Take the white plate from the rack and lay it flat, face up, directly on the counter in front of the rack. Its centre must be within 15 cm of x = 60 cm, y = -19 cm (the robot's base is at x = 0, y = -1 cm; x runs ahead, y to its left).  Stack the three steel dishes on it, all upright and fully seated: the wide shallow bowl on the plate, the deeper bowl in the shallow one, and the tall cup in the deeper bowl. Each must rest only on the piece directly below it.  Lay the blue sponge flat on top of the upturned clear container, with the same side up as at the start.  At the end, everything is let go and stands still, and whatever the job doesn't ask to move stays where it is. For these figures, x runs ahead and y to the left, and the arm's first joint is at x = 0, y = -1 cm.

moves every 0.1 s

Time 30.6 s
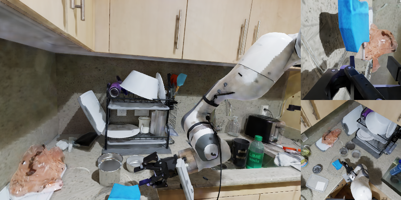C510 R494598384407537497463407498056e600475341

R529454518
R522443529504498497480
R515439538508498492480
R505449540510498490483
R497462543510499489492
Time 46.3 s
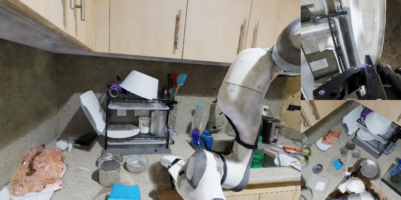C510 R530609419480529594485594468006e590480348

R500479501508497499494
R499478501507497499494
R499478501507497500494
R500480500506497500494
R502483499505498500494
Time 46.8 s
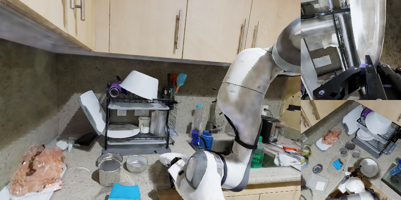C510 R529607419479525594486595472006e590480348

R504487498503499500494
R504492498
R503496498
R502499499
hold
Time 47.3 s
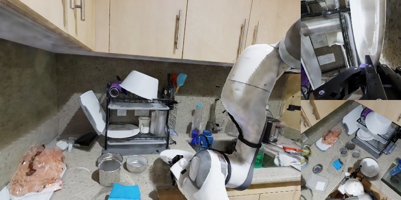C510 R530603419477522595487596475006e591479345

R500503501
R499503501
R499503501
R497511500499497501494
R496519500500494502494
R495527500500492504494
R496533500501491504494
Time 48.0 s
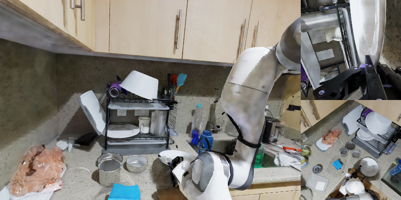C510 R529605419471521593487596475006e590480347

R496535500501492504494
R495534499501493504494
R496526499500495504494
R496517500500498503494
R495513504494498497521
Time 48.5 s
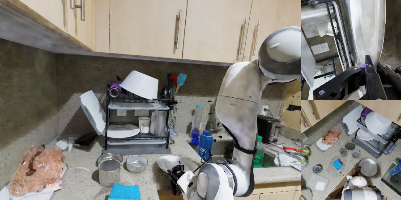C510 R529614418463519591487596474006e588485355

R494512507488497492521
R495511504483496487520
R500507500480496484512
R505508489477496483500
R509507481477497483500
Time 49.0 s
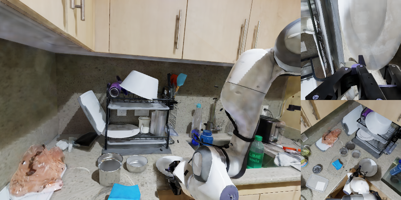C510 R528616418463543583505590456027e593480348

R512505473477498483500
R513502468477498483500
R511488473482500489500
R509475480486502495500
R501463490487505501500
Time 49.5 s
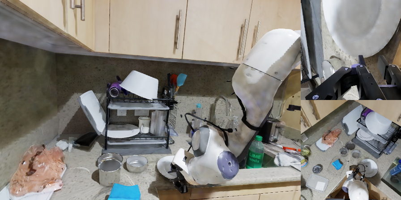C510 R530612409470564571518576438028e600474337

R495457496486508503500
R483466507486509505500
R472478517486509506500
R466492523485509506500
R472505519487506504500
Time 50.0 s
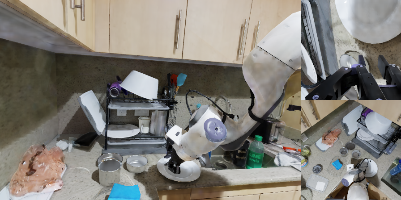C510 R523596413474570566507570429028e604471330

R469513520484507505505
R466517522480509506505
R468518520481509506500
R465518523480510508500
R464519524479511509500
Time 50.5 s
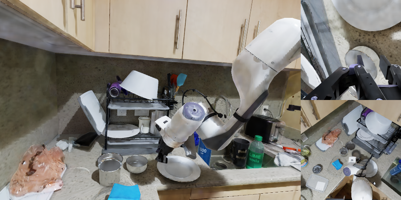C510 R514595420477579557492557418033e601474338

R462519526477513510500
R460519527476513511500
R458519526476514512500
R458520526476514512500
R457521527476515512500
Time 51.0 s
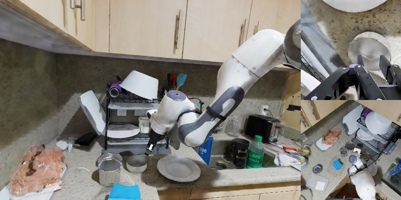C510 R502595429474588540471533410033e598479349

R457521528476515511500e487533554
R454522530476515511500e486538556
R452523531476515511500
R462522523481511508500
R462524524481511508500
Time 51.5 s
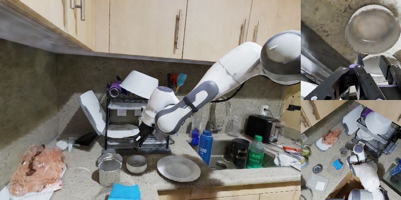C510 R490596437470592526454510412033e594486361

R461525526481511508500
R462523524482510507500
R462524524483510507500
R465525522484509506500
R467525519485508506500
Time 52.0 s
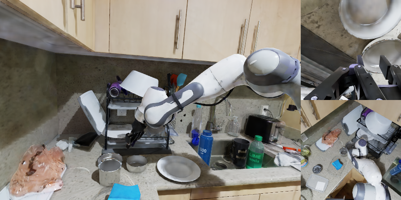C510 R478599445465592516444493417033e590497372

R471524516487507505500
R475523513488506504500
R482521509490505503500
R484520508491505503500
R487520506491505503500
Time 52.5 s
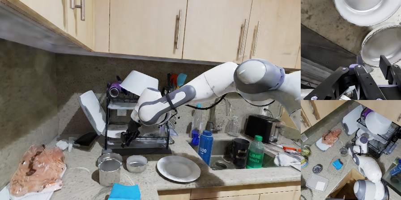C510 R472601449462592512442487420033e587504376

R488520506491505502500
R488521506491505502500
R488521506491505502500
R488521505491505502500
R491520504492505502500
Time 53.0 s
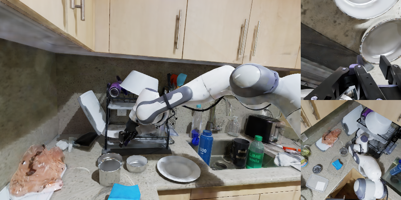C510 R469602451461592510441484421033e585508378

R493519503493504501500
R496519501493504501500
R497518500493504501500
R498518500493504501500
R498518500493504501500
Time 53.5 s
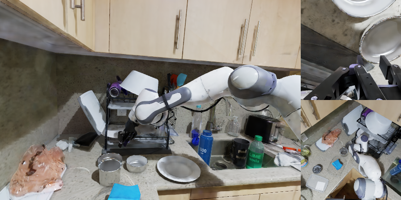C510 R468603452461592509440482422033e584509379

R498517501494503501500
R498512501496502500500
R498506501
hold
R500497499
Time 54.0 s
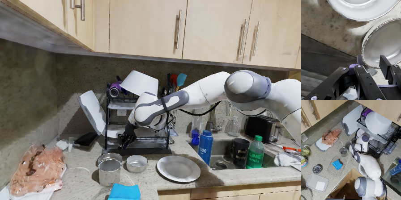C510 R467607452460592505438478425033e583513381

R501497499
R502498498
R502499499
R503499499
R503499499
R503499500
R503499500
R503499500
R503499500
R503499500
R503500499
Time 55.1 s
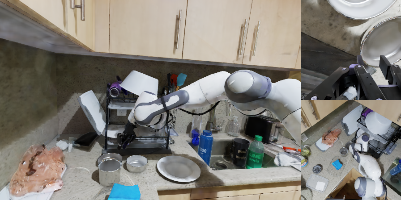C510 R467606452460592505438478425033e583513381

R502501499
R502501498
R501501499
hold
hold
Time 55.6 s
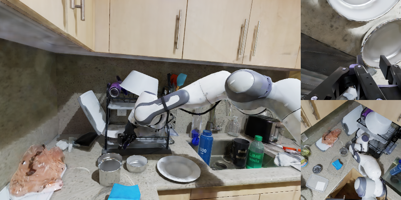C510 R467606452461592505438478424033e583513380

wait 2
R498509502
R498519504
R494527505
R488533507
R483534507500500503500
R480532509501500504500
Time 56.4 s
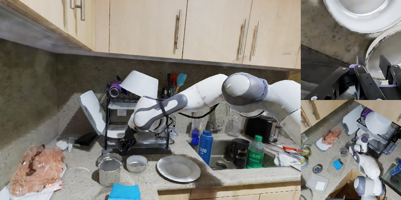C510 R468615451463593504438479425033e581515381

R482523510501500504467
R485514511502500503467
R487508511502500503470
R489504511502500503480
R490504510502500503489
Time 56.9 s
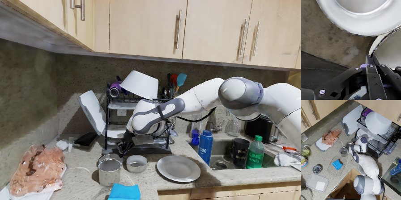C510 R466618451463593504438478425003e580518382

R490506510502499502500
R491505508
R493505505
R494492503
R496479502
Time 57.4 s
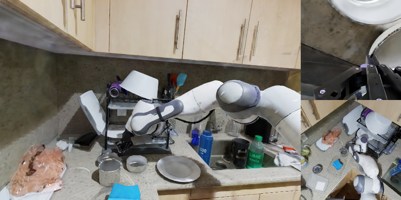C510 R464618454461592506438479425003e579521382

R497458501
R498439500
R516431497
R534430493
R551449489497500497497
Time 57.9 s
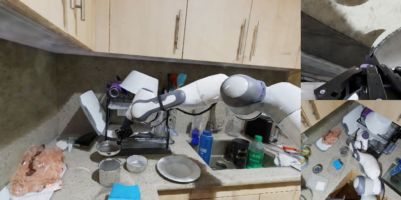C510 R463600458458590508438478424003e581516381

R562470483497499497497
R568487478497498496497e541445480
R555495476497498497497e531455481
R553496476498499497497
R554494477
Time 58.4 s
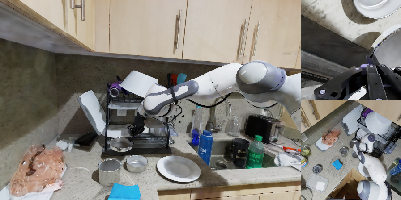C510 R478596457459591506438477425003e591505379

R559493478
R550492479
R553492479
R554492478
R558493477
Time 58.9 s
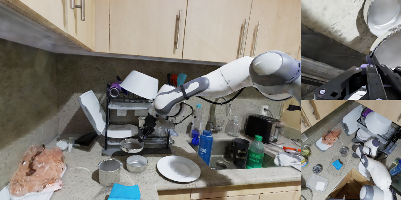C510 R494596456459591506438477425003e601497376

R550493479
R552495479
R553496478
R558498478
R549498479
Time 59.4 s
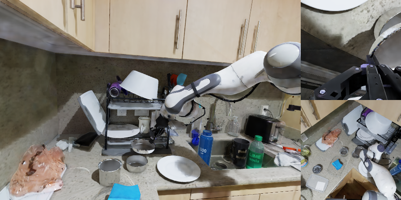C510 R509596454459591505438476425003e609491371

R551500479
R552502478
R556504478
R548504480
R549507480
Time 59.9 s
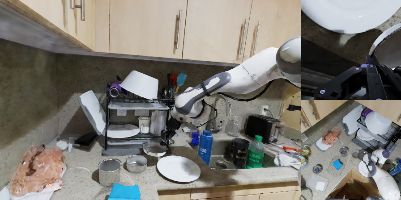C510 R523598453459591505439476425003e615487367

R550509479
R554512479
R546509480
R544510481e501482474
R539510481e499484476
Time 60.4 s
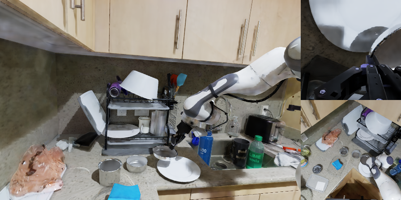C510 R536602452458591505439476425003e620485364

R537510481501500497497
R536509482501500497497
R534508483501500497497
R528505484501500497497
R524503484501500497497
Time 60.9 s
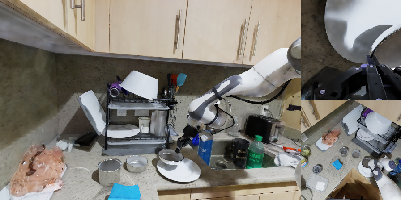C510 R544606451458590505439476424003e622484363

R521502484500500497497
R520502483500501497497
R520503484500501497497
R521503484500501497497
R521503484500500497497
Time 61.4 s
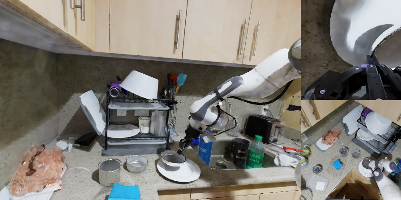C510 R547608450458591505439476424003e623484363

R519502484500500497497
R516500485500500497497
R513499485
R512499485
R512499485
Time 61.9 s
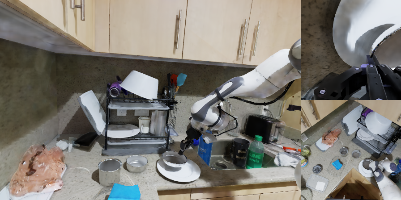C510 R548608450458591505439476424003e623484363

R512499485
R512498487501501497497
R510497491
R506496495
R503497498
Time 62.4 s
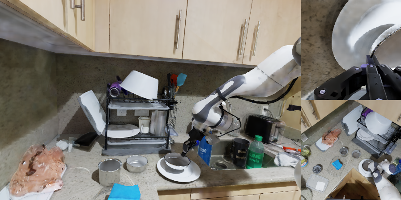C510 R551608446461592506438478424003e622482359

hold
R499500502
R498501503
R498501503
R498501502
R497501502
R497501502
R497501502
R497501502
R497501502
R497501502
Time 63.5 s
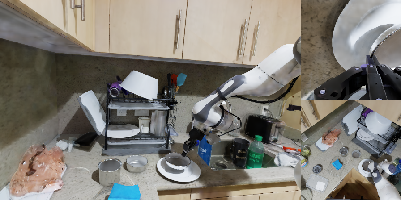C510 R552608446461592506438479425003e622481358

R498500502
R498500502
hold
hold
hold
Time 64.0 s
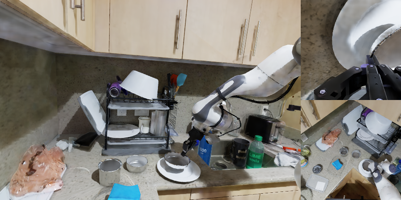C510 R551608447460591506438478425003e622482359

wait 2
R505507499
R510513499
R510520499
R510526499
R508527499
R505527498
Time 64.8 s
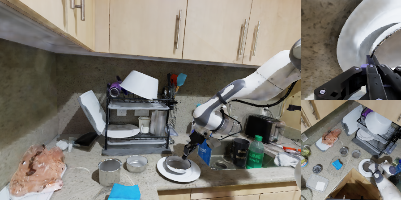C510 R553614447460591506438477425003e624484363

R503519498
R502512498
R503506499500499499517
R504505498500499498517
R504505498500499498516
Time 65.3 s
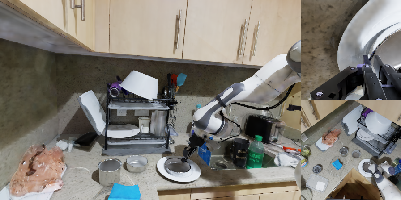C510 R553617447459591506439477424017e625486365

R504505498500500498507
R508492498
R512480498
R504466492500499498500
R496455486500497496500
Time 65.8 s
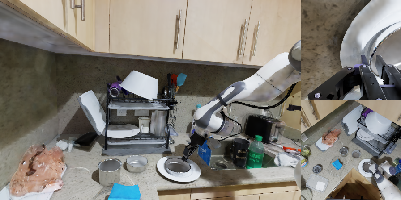C510 R554613448460591506439478424020e624484363

R477450476501493493500
R462449469501491491500
R457459468501491489512
R458470471502491488512
R462480475502490487509
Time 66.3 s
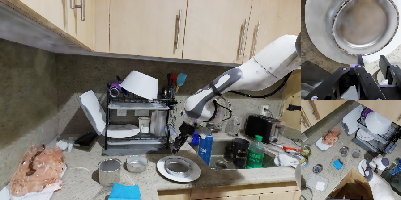C510 R537600439467594505449487415032e615478353

R465489479502490487500
R466494483502490486500
R467496486502490487500
R464498487501490488500
R461500487501490489500
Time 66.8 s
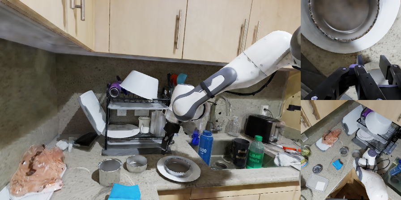C510 R522597431482598506462499407032e608479353

R459501488500490489500
R471501493499494492500
R470502493499495493500e481512515
R469504493500495492500e479514515
R464505491501494491500
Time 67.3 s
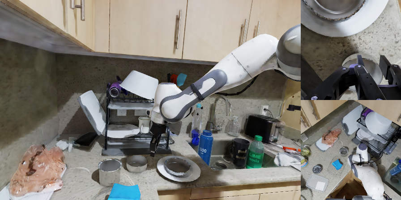C510 R509598427491599507474505404032e601482358

R470503492500496493500
R471503492500497494500
R476503496500498494500
R478503497500498494500
R480503496500499495500
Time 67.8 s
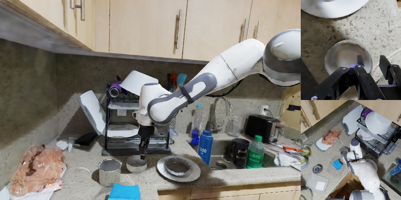C510 R499600423496600508481508402032e595486361

R482503497499499496500
R489502499499500497500
R492501500499501497500
R493500501500501497500
R493500500500501497500
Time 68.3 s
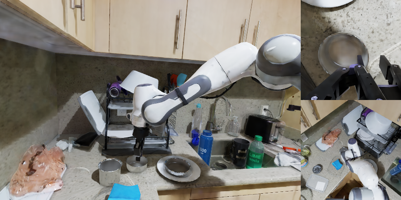C510 R493601421498600509485508402032e591490364

R492500498500501497500
R492500497500501497500
R493500498500501497500
R496499499500502498500
R498499501499502498500
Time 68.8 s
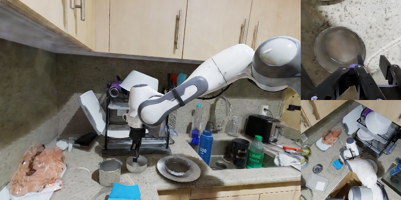C510 R490602420499600509486509401032e589491365

R501498502499502498500
R502498502499502498500
R502498501500502498500
R501498500
R501498500
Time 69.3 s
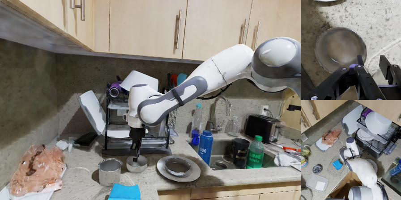C510 R490601421501600509485509402032e589491365

hold
hold
hold
hold
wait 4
R498509502
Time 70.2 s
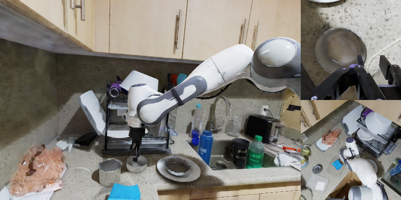C510 R490601421502600509484509402032e588492365

R496519505
R495528505
R494534506
R493533505
R493530505
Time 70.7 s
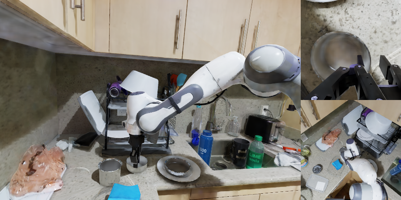C510 R491611422504600509484509402032e586496368

R493519504500500503468
R493509503500500503468
R493502502500500503471
R494499502501500503480
R494499501501500503489
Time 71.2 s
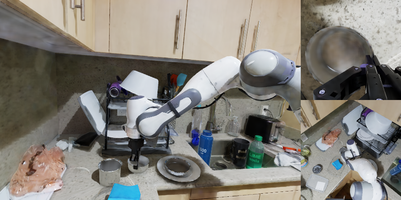C510 R490615423503600508484508402005e585498370

R495499500501500502495
R497500500500500502495
R498500500500500501495
R500488500
R501477499
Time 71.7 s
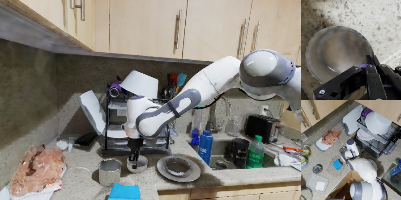C510 R489614423502600509484509402004e586498370

R514465499
R528456497
R544457495
R557463492499499498495
R563469489499498497495
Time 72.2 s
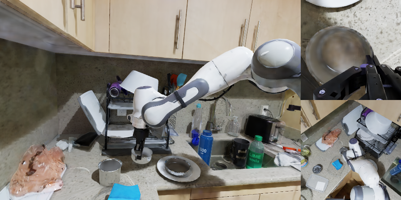C510 R496603426499600509482509402004e592491366

R550479487499498497495
R549486487499498498495
R549491486
R554494487e518472460
R546494489e514476464
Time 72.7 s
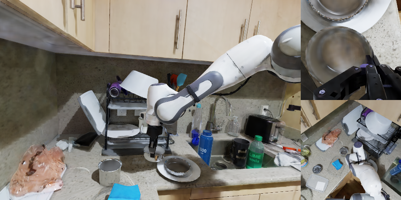C510 R510600425501600508483508402004e599484359

R548495490
R550495490
R556497491
R547497492
R545498492
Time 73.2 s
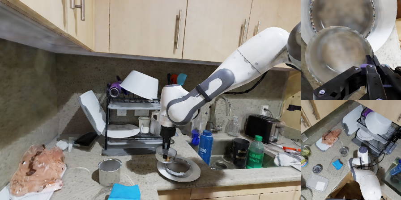C510 R526600425501600508483508402004e603478350

R540499491
R538500491
R535500492
R531499493
R523498493
